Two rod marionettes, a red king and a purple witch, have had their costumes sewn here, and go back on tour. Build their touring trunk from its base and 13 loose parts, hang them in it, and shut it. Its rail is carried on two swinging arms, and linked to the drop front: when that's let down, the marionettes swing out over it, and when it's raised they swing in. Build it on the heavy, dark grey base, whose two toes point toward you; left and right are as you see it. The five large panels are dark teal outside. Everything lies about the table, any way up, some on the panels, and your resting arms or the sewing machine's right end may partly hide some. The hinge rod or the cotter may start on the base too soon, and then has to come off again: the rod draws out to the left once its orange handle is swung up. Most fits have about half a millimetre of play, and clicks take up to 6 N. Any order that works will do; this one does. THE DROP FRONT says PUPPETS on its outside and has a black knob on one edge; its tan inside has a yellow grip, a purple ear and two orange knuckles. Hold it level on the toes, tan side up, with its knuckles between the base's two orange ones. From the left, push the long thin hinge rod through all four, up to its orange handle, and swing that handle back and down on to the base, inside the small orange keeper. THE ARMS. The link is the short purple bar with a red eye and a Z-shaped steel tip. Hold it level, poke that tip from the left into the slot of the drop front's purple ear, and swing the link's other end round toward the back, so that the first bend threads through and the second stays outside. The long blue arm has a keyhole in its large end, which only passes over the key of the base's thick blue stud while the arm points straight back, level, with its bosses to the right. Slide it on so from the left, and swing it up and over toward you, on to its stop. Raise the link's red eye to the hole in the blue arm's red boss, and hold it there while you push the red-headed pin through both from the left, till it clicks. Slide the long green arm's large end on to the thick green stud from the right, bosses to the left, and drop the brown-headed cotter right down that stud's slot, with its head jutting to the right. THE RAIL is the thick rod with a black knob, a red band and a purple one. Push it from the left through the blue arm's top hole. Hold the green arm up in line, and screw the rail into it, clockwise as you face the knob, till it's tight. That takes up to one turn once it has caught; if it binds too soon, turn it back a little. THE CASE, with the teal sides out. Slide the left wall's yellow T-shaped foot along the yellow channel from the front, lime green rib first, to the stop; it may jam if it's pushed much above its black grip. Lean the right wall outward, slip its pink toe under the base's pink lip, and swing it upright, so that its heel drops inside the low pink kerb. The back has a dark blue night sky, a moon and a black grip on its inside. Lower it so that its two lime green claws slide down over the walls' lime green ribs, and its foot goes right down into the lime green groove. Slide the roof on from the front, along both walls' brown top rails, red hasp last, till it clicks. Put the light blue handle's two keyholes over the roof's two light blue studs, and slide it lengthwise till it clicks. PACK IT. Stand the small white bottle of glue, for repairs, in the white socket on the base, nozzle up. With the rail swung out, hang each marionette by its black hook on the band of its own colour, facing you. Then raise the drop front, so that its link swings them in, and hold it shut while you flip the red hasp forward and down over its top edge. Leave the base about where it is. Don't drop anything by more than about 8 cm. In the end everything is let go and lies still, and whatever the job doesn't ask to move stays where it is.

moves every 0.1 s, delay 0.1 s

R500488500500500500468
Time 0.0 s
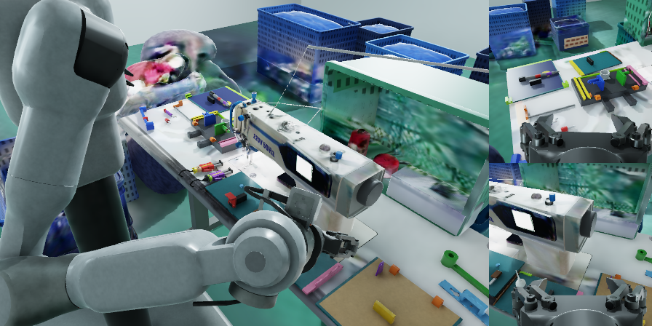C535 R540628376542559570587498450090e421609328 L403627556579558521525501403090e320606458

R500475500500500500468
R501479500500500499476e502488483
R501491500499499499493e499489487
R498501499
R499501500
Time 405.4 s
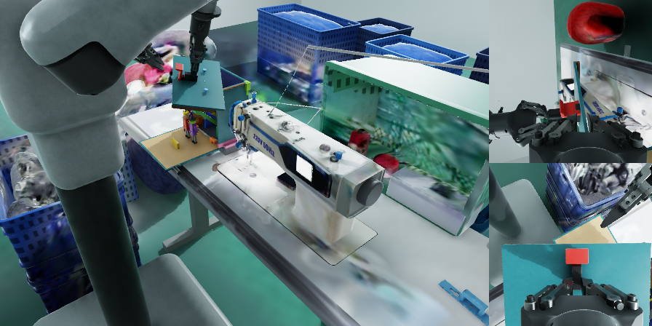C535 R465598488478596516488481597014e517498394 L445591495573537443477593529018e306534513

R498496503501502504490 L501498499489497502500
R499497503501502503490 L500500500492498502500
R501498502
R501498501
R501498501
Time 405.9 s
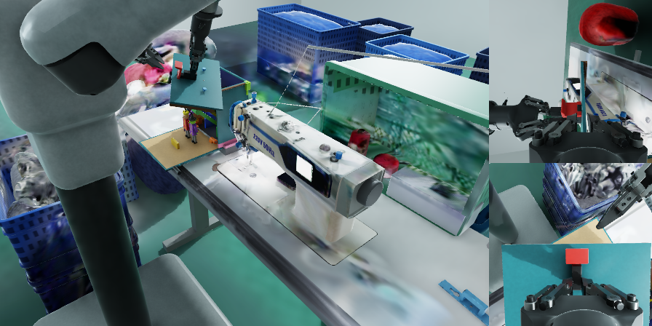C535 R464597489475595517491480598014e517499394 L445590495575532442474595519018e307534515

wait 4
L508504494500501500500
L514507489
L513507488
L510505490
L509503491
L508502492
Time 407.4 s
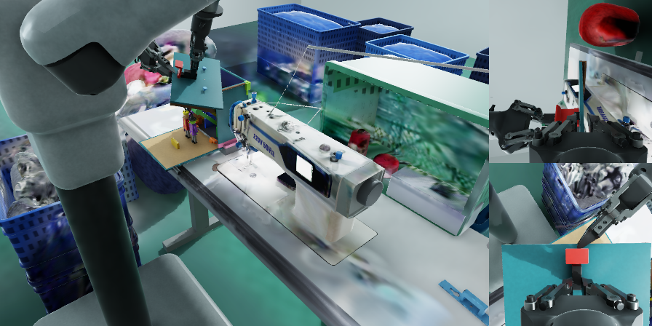C535 R464597489475595518491480597014e517499393 L453594489574532441474595519018e313537522

L504501496
L504501496
L502501498
hold
hold
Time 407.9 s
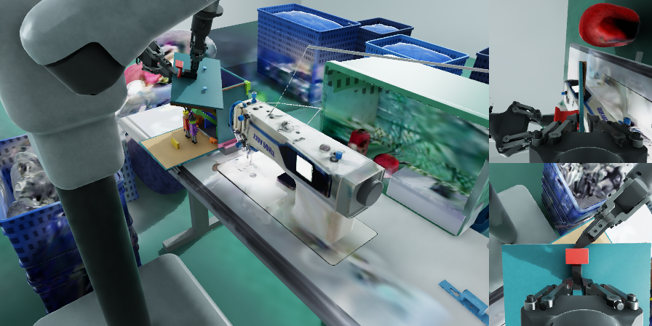C535 R464597489475595518491480597014e517499393 L454595488574532441474595519018e315537523

hold
L501499499501500499483
L501499499501500499483
L500500500500500500490
L500500500500500500495
L500500500500500500495
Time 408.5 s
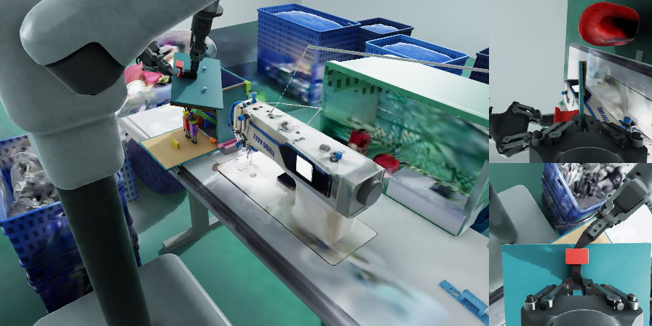C535 R464597489475595518491480597014e517499393 L454595488574532441475595520006e315537523

L500500500500501500495
hold
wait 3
R500500500500500500514
R500500500500500500513
R500500500500500500511
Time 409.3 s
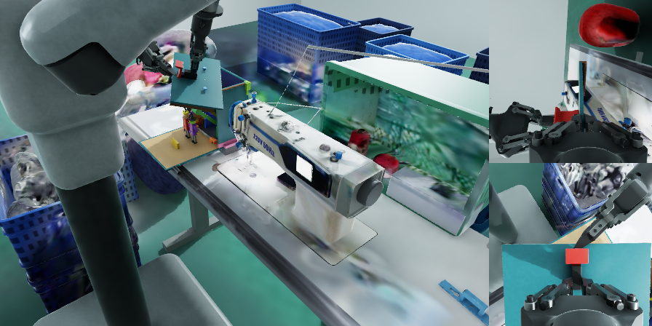C535 R464597489475595517491480598019e517499393 L454595488574532440475595520006e315537524

hold
hold
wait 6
R504485497
R508470494
R508475498
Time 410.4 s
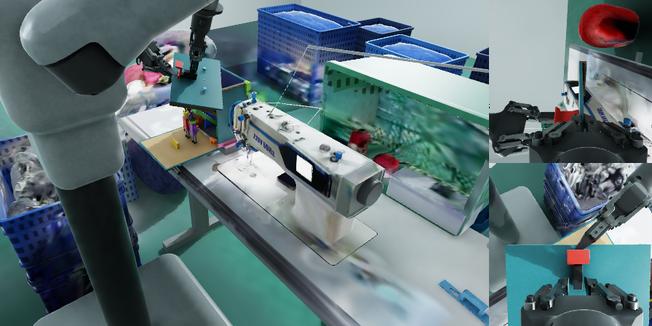C535 R464594488475595517490481598025e517499392 L454595488574532440475595520006e315537523

R505490501
hold
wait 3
R502493498 L494507508499496498495
R504485497 L488514517498492496495
R508485499503503501500 L483521521497491497495
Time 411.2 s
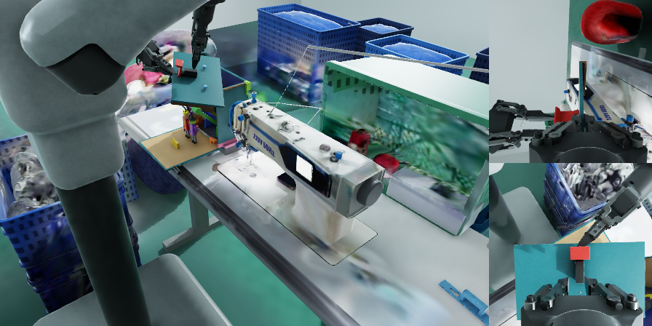C535 R466588487475595517491480598025e517497388 L454595490577529443478596519006e314537523

R510490501506507501500 L484520520497491497495
R511497499508511502500 L485519519498491497495
R510500497508512503500 L484518518498492498495
R511502495508512504500 L486517516497492498495
R510502496508511505500 L487516516497492497495
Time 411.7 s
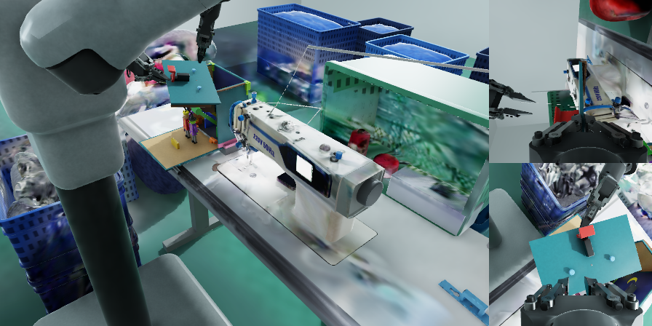C535 R471585487475592531506469595025e519499377 L447603500586522454482598513006e311533519

R509502496508511505500 L487516514497492497495
R509502497509512505500 L488515514498492497495
R508502496509512506500 L489514511498493497495
R508503496508511506500 L490513509497493497495
R508503496508511506500 L490512508497493497495
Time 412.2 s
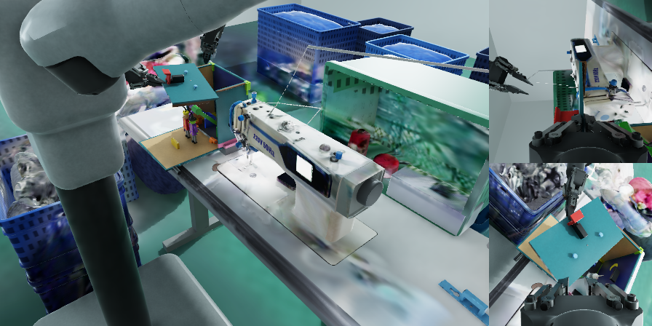C535 R475585487476583550527456586025e521507362 L442608507593513466489599508006e312533520

R506502497508510506500 L491511508497494497495
R503502496505506505500 L494508504498496499495
R503502497504506505500 L495507503499496499495
R504501499505507505500e497509484 L496505504498496498495
R503503498505507504500 L495506503498496499495
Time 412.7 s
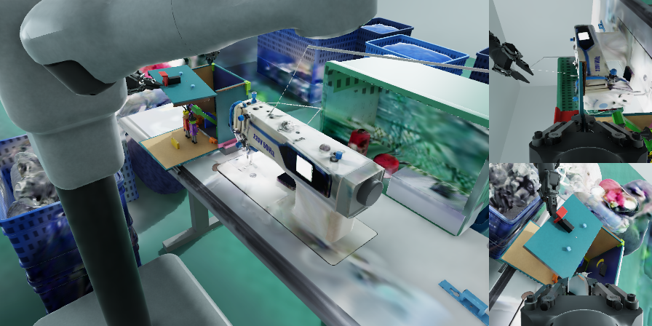C535 R478585487477574563543450575025e521515351 L439611511596508474493600505006e314534522

R503502498505506504500 L496506503498496499495
R503502498506507506500 L496505502498496498495
R503502498506507506500 L496505501498496498495
R501502497506507506500 L496505502498495498495
R501501498508508507500 L496504502498494497495
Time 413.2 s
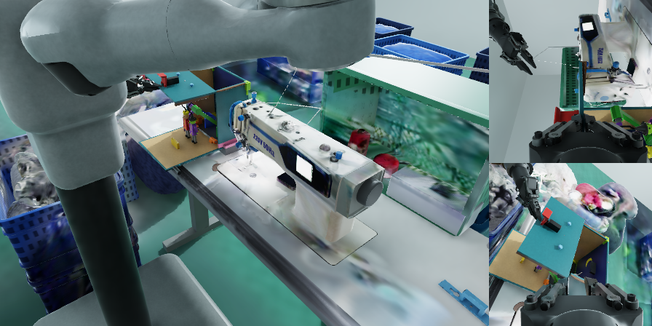C535 R480585487479565573555447564025e520521343 L438613513598503481497600502006e316536524

R500502498505505505500 L497504500498496498495
R499504497501502503500 L498504498
L499502499
Re500496501 L498501499
Re500495501 L498501499
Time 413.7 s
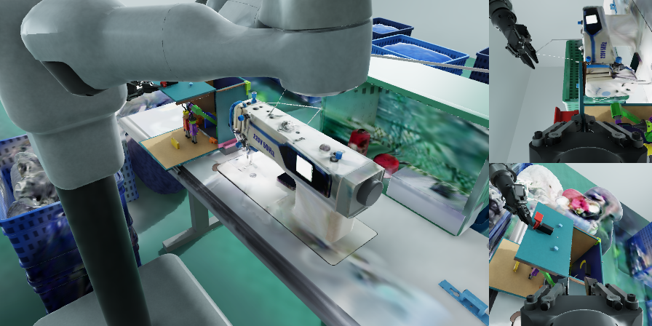C535 R480585487480560577562447557025e519525339 L437614513599500486500600501006e318537526

L498501499
hold
hold
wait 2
L502501502
L505501503
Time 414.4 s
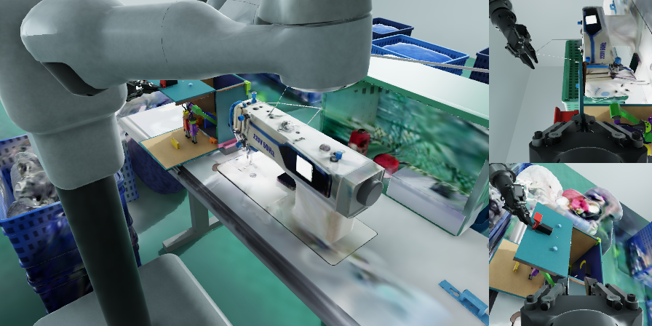C535 R480585487480560577562447557025e519524339 L437614513599500486500600500006e318537526

L507502504
L508501505
L509501506
L510501506
L510501506
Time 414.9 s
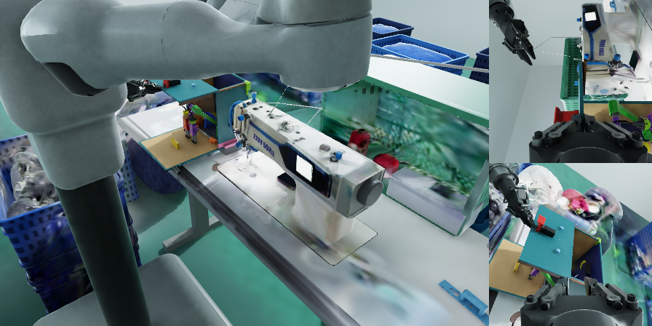C535 R480585487480560577562447557025e519524339 L439615515599501486499600500006e319538528

L509501507
L509501506
L509501506
L508500506
L507500505
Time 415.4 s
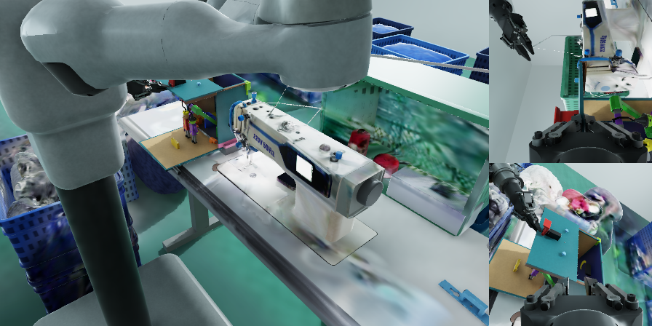C535 R480585487480560577562447557025e519524339 L443615518599500486500600500006e321540529

L507500505
L507501504
L506501504
L506500504
L505500503
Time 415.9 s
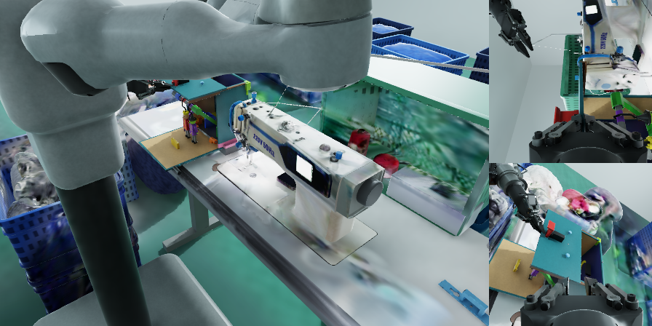C535 R480585487480560577562447557025e519524339 L445615519599500486500600500006e322541530

L503500502
L502501501
L502501501
L502500501
L502500501
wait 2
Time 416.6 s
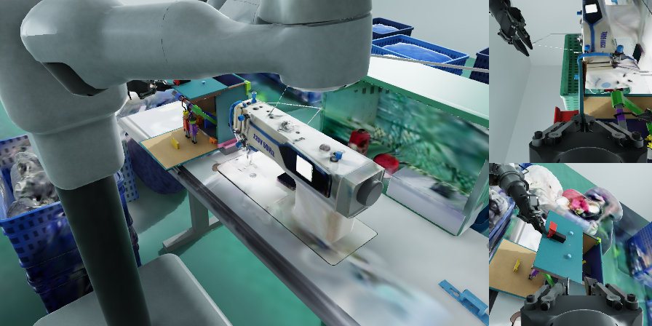C535 R480585487480560577562447557025e519524339 L446615520599500486500600500006e322541530

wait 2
L501499502500500500514
L503498503500500500506
L509498507
L514498510
L519498514
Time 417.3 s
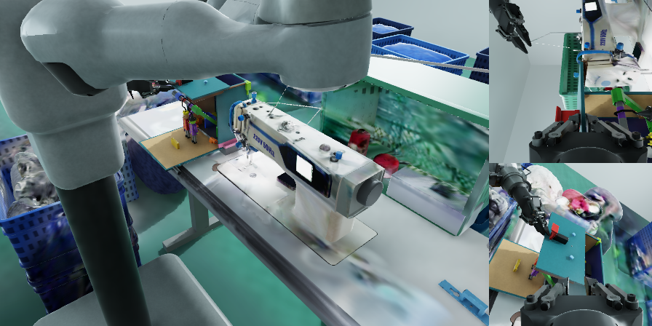C535 R480585487480560577562447557025e519524339 L448615522599501486499600500012e323542531

L521498515
L522498516
L522498516
L521498516
L518498514
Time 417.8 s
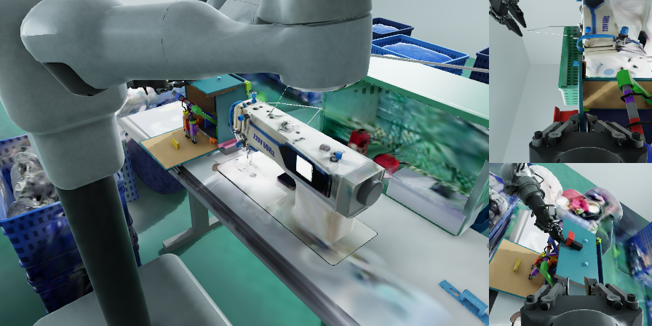C535 R480585487480560577562447557025e519524339 L459615530599501486499600500012e329545535

L514499511
L511499508
L509499506
L505499504
L504499504
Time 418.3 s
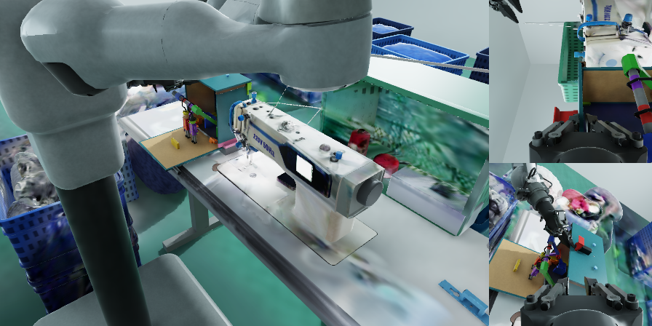C535 R480585487480560577562447557025e519524339 L465615534599501486499600500012e333547537

L505498505
L506498505
L504498503
L502499502
L502498502
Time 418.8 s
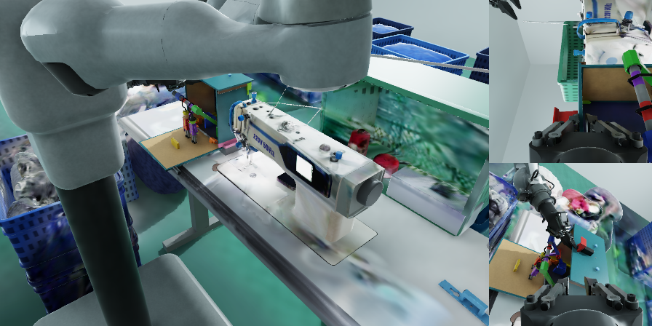C535 R480585487480560577562447557025e519524339 L466615535599501485499600500012e334548537

L500498501
L498498500
L496498498
L496498498
L497499498
L498500499
L498500499
L498500499
L498500499
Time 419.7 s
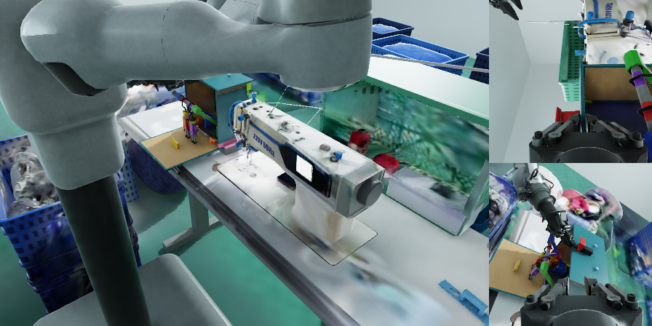C535 R480585487480560577562447557025e518524339 L466615535599500486500600500011e333547537

hold
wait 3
R509503489498501500500
R519505477497503501500 L499500500
R527505472497505502500
R520502481498504501500
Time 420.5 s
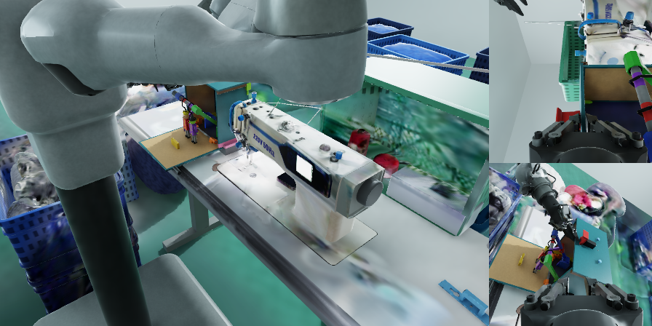C535 R483587481481562576563449558025e516526334 L465614535599500486500600500011e333547537

R521502481498503501500 L499500500
R525504476496503500500
R532504473496505501500 L498501500
R523501483498504500500
R524502483498503500500
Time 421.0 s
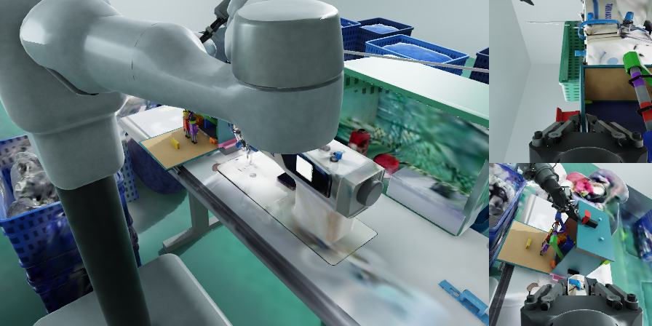C535 R492589471482567573566453559025e509531323 L465614535599500486500600500011e333547537

R526504478496502500500 L499500501
R533503474495504500500
R524501483497503500500
R524501483497503500500 L499500500
R527504478496503499500 L498500500
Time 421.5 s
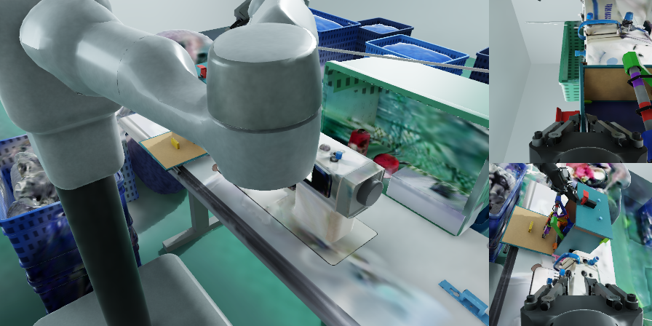C535 R504591460485572568568458560025e504536316 L465615535599500486500600500011e332547537

R533503476495503499500
R523501484497502499500
R525501484497502499500 L499500500
R527504479495502499500
R534504476495503498500 L499500500
